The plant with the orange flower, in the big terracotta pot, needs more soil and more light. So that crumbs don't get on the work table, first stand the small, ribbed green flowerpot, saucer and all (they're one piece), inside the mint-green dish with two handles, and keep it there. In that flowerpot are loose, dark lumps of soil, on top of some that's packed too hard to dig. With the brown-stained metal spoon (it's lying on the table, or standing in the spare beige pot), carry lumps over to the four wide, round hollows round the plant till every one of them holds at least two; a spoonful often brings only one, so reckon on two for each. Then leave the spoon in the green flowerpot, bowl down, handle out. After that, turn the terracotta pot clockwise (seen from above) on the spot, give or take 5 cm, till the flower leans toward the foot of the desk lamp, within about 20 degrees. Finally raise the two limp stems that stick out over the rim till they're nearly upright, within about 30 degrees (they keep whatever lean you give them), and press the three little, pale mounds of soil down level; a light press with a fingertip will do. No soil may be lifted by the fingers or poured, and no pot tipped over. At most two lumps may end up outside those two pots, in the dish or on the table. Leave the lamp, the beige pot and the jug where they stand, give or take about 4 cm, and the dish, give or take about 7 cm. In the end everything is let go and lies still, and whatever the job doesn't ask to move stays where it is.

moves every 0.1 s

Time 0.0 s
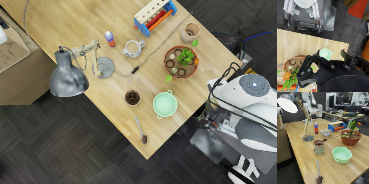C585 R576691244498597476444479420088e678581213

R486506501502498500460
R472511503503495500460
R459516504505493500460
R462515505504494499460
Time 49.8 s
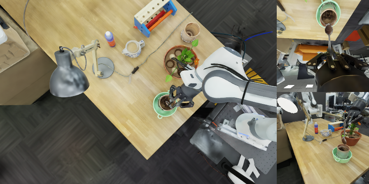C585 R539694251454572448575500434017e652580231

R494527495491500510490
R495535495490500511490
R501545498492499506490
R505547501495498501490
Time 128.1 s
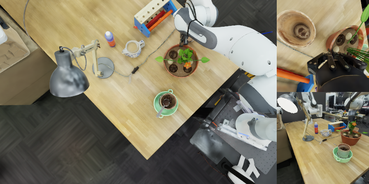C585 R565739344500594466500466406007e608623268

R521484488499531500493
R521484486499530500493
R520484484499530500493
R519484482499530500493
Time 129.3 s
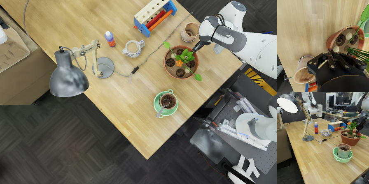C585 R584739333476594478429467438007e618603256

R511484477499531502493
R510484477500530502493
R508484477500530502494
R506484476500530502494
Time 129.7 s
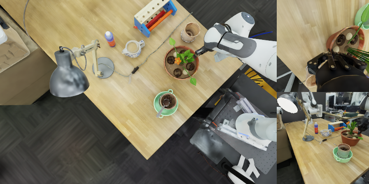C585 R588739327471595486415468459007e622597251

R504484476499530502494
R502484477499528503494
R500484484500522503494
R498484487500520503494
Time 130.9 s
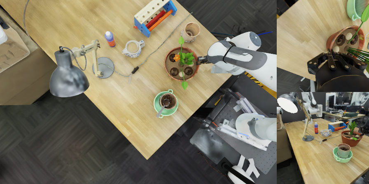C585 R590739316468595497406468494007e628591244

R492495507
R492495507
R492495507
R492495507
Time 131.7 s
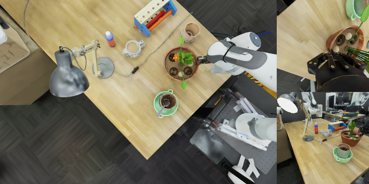C585 R589739316467594497406467495007e628591244

R496496507
R497496506
R499496504
R500497503
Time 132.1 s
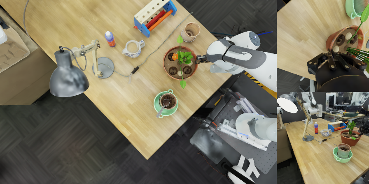C585 R588739318466594498406466494007e627591244

R500497501
R501498500
R501498500
R501498499
R500498499
R500498499
R500498498
R500498498
R500498498
R500498498
R500498498499499500514
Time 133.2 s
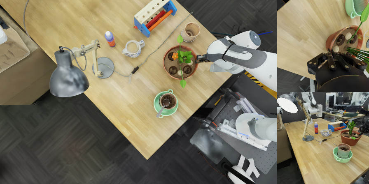C585 R588738318466594498406466494007e628591244

R500498498499499500513
R500499498500499500512
R503504495
R505510492499498497500
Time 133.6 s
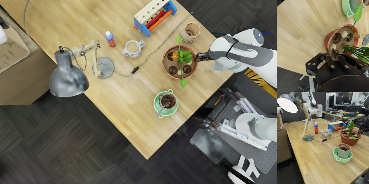C585 R587735320463593499407463495020e630590244

R505513491499498496500
R505513492499499496500
R505512494499499496500
R505510498500500497500
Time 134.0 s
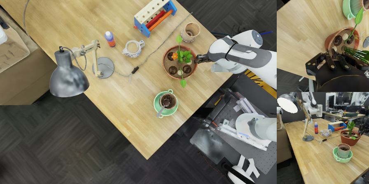C585 R587737317464593497407464494020e629590244

R504507501
R503505503
R506490503
R509475503
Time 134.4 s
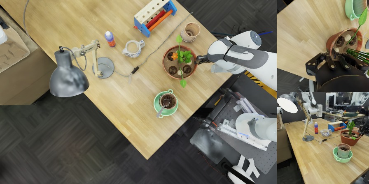C585 R588738317466594497406466493020e628591244

R510467490505502505500
R509462475508504511500
R507467468507504513500
R503472457508503516500
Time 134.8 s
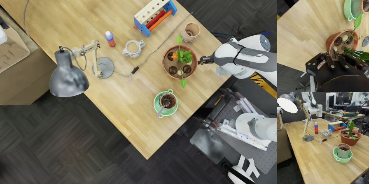C585 R591732315464593503407464493020e637586241

R499477452510502517500
R498481457509502515500
R493485456509501514500
R486487458510502513500
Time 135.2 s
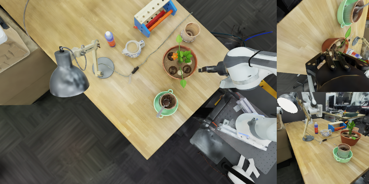C585 R590729301449585512414450492020e648582237

R482489460510502513500
R478492461510502511500
R476494463509501510500
R475495467508501510500
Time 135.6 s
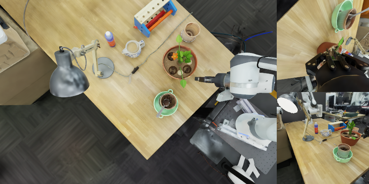C585 R584729291442579519419443489020e650581235

R480495476506500508500
R484500485505500507500
R486504492504501505500
R488508495503501504500
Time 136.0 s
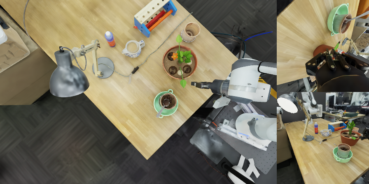C585 R578730284436574523423438487020e649581235

R490511497503501502500
R491512498
R492510499
R492509500502501501500
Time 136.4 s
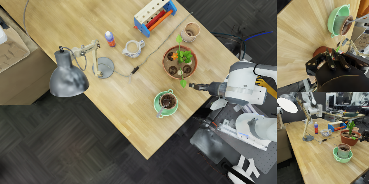C585 R577733282436573523424437486020e645582235

R491507501
R491507502502501502500
R491505503
R493503504
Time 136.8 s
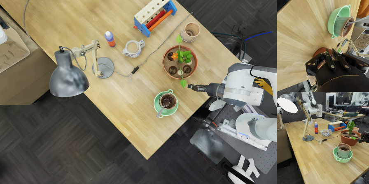C585 R575735281435572523424436486020e641583235

R495501504
R495499505
R495498505
R496498504
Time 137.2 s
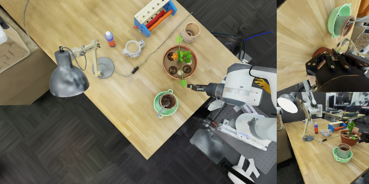C585 R574736282435572525425436486020e640584235

R497499502
hold
hold
R487505500500500500480
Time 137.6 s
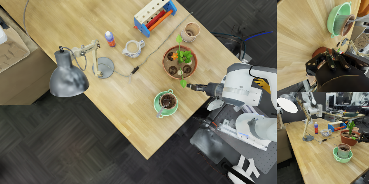C585 R573735282434571525425436486019e639584235

R473511501500500500480
R474511501500500499483
R473506503500500499493
R474499506
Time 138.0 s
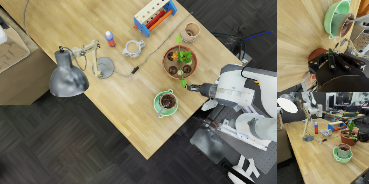C585 R567737282434570526425435484000e634586235

R481481512
R489466517
R495455524
R498447529
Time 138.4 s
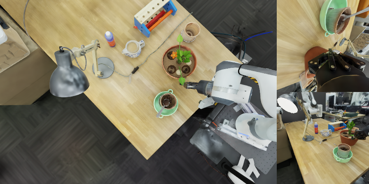C585 R561733285435571526424437483000e634586234

R501447537
R503450541
R504460539
R505470534
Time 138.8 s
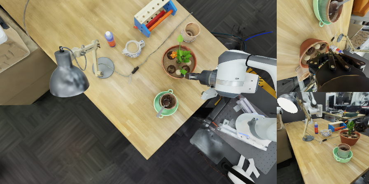C585 R560719297434570525425436483000e642583235

R506479528
R506484525
R512488509
R518490494
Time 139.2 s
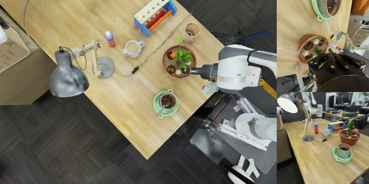C585 R560716302434570525425436484000e644583235

R532493492496501498500
R545494495493499499500
R552493500491498499500
R552493512490499501500
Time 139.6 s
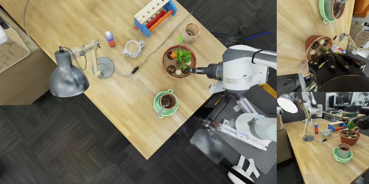C585 R570717302436574521423438485000e649582235

R547494519488499502500
R542497524487498503500
R532500530487498502500
R523503535487498501500
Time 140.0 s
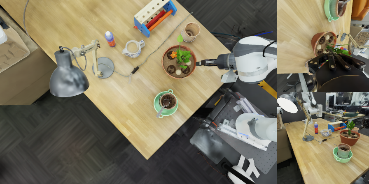C585 R580717310435575513424436488000e654581237

R515507540487498500500
R508508532490499498500
R505513535490499497500
R503515538489498497500
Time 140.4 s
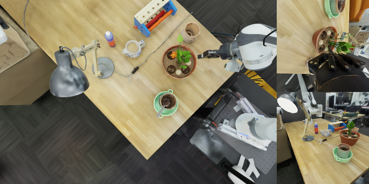C585 R583717319433575505425434491000e649583241

R504515545488498497500
R506514538490499496500
R503515540490499496500
R498516540489498496500
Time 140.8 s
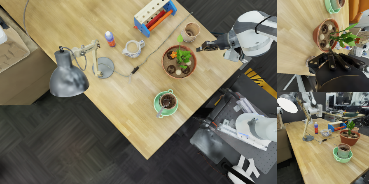C585 R582720331434575497425434494000e638589250

R494516544487497496500
R497514536489498496500
R494517536489498495500
R489518536489498495500
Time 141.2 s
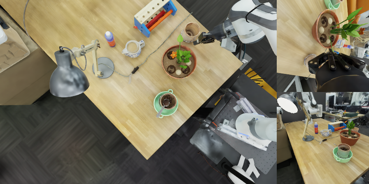C585 R579722342435575489425434497000e629596258

R485517537488498496500
R488515532489498496500
R492520523491499496500
R495523516493500496500
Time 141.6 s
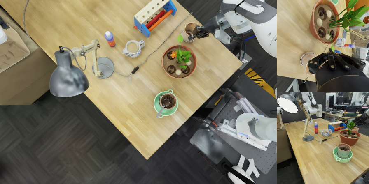C585 R573726350436575483424435499000e624605266

R497522510494500496500
R497519507494500497500
R498514507494501498500
R499511507495502499500
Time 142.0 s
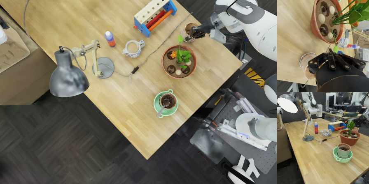C585 R571732351437576480423436499000e621610269

R500508506495502499500
R500507506495502499500
R499507505495502499500
R499506505496502499500
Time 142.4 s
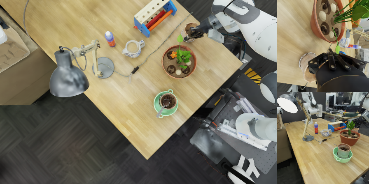C585 R570735352438576479423436499000e620613271

R500504505496503499500
R502502504496503499500
R503500504496503499500
R504499503496503500500
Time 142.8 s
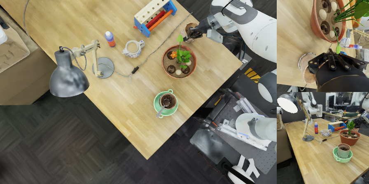C585 R569736353438576479423437499000e619614272

R504499503496503500500
R504499502496503500500
R504499502497502499500
R503499501
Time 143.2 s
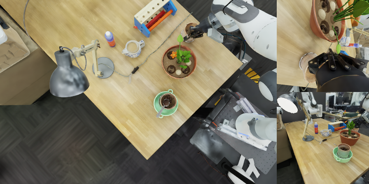C585 R570736354437575479423436502000e620614272

hold
R501501498
R501501498
R501501498
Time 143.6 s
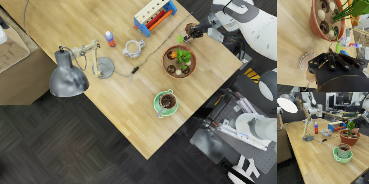C585 R570736354438575478423437503000e620614273

hold
hold
hold
hold
R486505500500502501500
